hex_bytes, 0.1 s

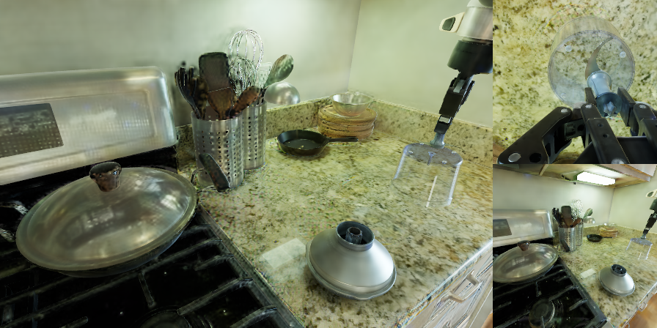R 414 211 567, -8 100 6, -66 -1 -75, 28. Camera 381, -1 47 89, 100 1 0

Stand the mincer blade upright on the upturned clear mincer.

8027F8818800800800FFC
